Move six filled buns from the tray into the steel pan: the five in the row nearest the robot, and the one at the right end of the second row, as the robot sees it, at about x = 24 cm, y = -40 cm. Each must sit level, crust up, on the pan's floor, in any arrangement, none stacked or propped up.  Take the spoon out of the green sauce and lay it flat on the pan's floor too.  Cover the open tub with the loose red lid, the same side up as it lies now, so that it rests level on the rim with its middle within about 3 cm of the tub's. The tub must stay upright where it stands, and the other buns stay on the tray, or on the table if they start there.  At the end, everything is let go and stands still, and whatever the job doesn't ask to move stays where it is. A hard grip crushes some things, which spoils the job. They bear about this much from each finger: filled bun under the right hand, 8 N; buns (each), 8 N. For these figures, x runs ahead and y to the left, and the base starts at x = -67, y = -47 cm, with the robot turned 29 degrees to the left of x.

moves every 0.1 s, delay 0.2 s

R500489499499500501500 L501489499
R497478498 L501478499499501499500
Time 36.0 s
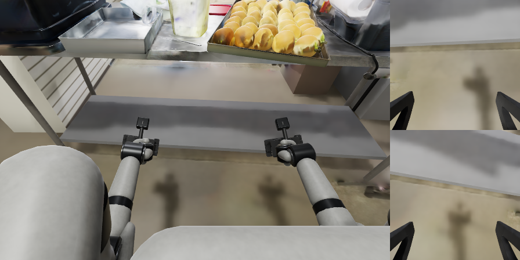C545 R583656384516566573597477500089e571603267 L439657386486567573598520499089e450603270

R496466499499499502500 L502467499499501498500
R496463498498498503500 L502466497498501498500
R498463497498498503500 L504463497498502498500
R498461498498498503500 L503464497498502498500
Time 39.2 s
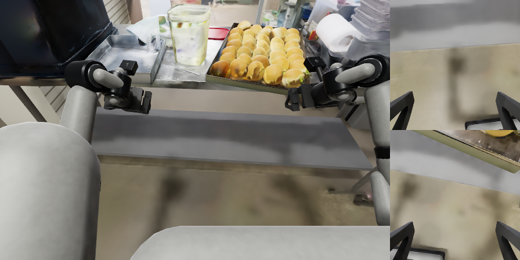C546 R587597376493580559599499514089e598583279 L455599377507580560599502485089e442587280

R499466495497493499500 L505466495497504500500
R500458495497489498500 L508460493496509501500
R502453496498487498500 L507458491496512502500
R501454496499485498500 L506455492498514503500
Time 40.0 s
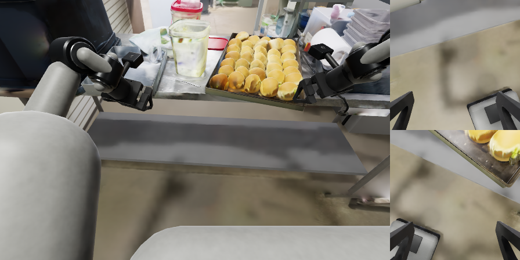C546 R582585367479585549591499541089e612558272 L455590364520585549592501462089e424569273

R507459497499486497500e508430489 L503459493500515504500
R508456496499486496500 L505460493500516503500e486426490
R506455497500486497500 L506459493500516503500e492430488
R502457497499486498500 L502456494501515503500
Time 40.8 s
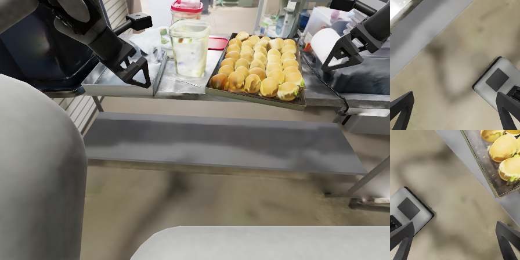C546 R585556363466589532568499574089e616520266 L463564356535589530565500424089e414525268

R501467496498487498500 L507459492500516502500
R497473497499488498500 L508460493500516502500
R496487498499493499500 L506471495500511502500
R496497500 L503483498500506501500
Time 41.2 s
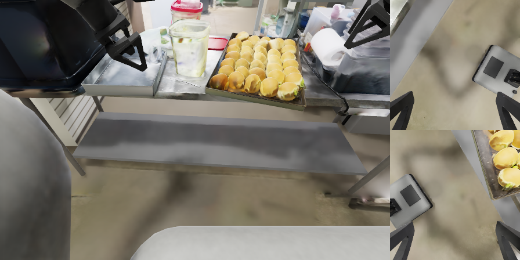C546 R587542361464590524553499585089e614513265 L466550352539590520546500411089e416515266

R496503500e497493499 L505491498500504500500
R497503500e496491498 L503492499500504500500
R497498501 L503491499500504501500
R497495502 L502490499500504501500
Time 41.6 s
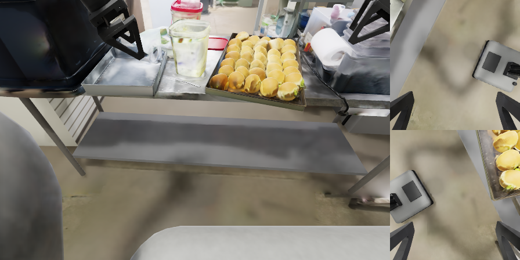C546 R587541361464591520550501587089e613511266 L467543351539591516539499408089e417512265

R497499501 L502493500
R499502500 L501496501
hold
hold
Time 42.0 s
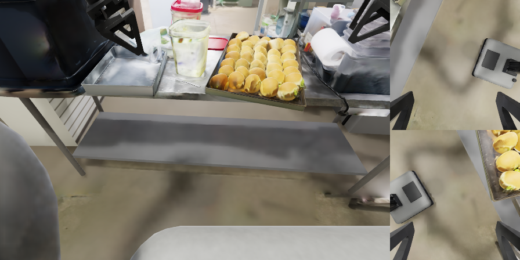C546 R587540361463591521550500587089e612510265 L468541350539591514535499406089e417511265

hold
hold
hold
hold
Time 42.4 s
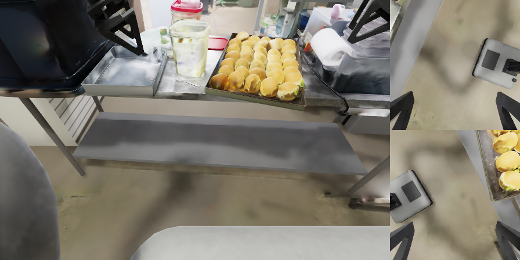C546 R586540361464591521550499587089e612510266 L468541350539591514535499406089e418511266

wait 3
B505500499
B510499498
B515499499
B518498499
B519498499
B519497499
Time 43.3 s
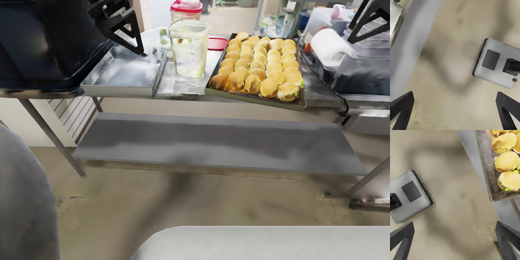C545 R587541367464591522550500586089e612511271 L469541357539591514534500406089e418511272

B519497499
B519497498
B519497498
B519497499
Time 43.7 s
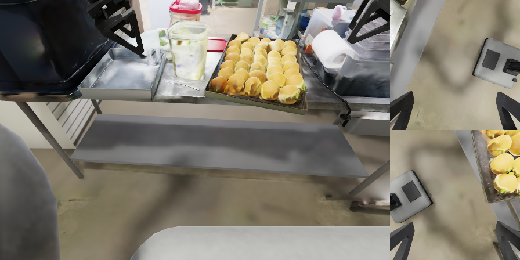C546 R590542365464591522550500586089e615512269 L472543355539591514534500406089e421513270

B519497499
B519497499
B519498499
B519498499
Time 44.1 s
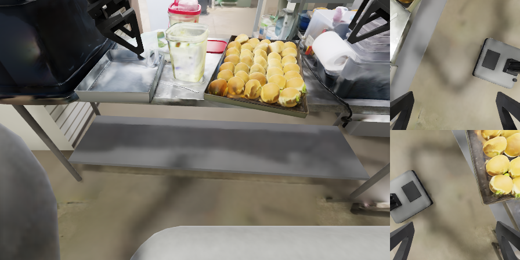C545 R588541365464591521550500587089e613511269 L470541355539591514534500406089e419511270

B520498499
B520497499
B520497499
B519497499
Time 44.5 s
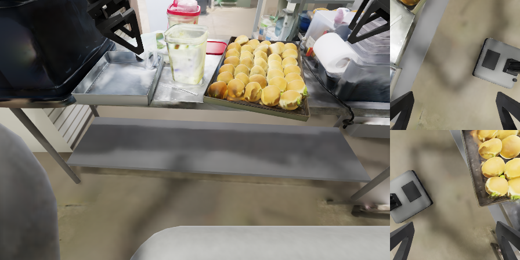C545 R588540366464591521550500586089e613510270 L470541357539591514534500406089e419511272

B519497499
B519497499
B519497499
B519497499
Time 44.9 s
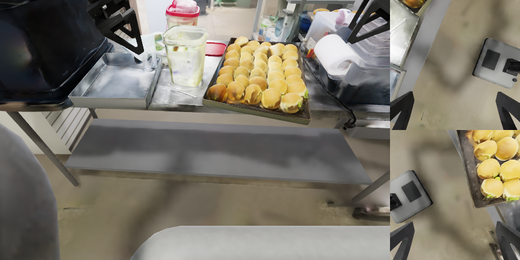C546 R590540365464591522550500586089e615510269 L472541355539591514534500406089e421511271

B519497498
B519497499
B519497499
B519497499
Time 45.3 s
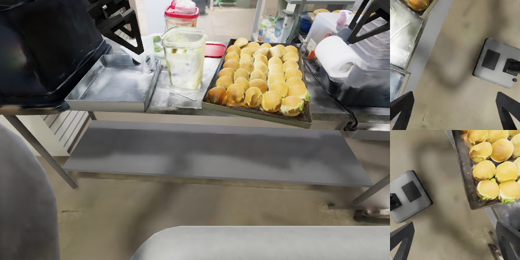C546 R588542363464591521550500587089e613512267 L469543352539591514534500406089e419513268

B519497499
B519497499
B519497499
B519497498
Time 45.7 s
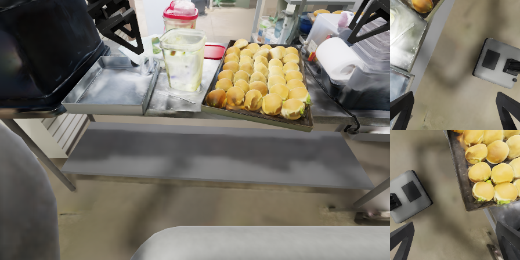C545 R587539372464591521550500587089e612509276 L468540361539591514534500406089e418509277

B519498498
B519498499
B519498499
B520497499
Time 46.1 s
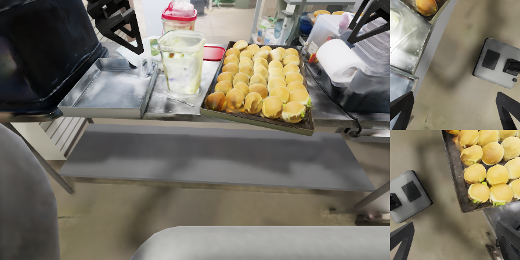C546 R588539360464591522550500586089e613509264 L470540351539591514534500406089e419510266

B520497499
B520497499
B519497499
B519497499
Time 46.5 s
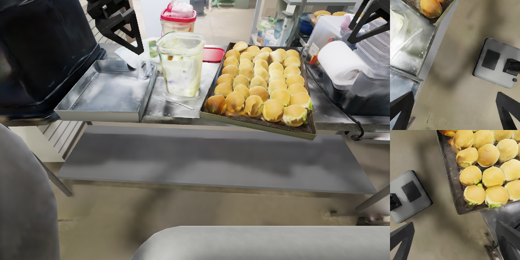C545 R589538366464591521550500587089e614508270 L471539355539591514534500406089e420509271

B519497498
B519497499
B519497499
B519497499
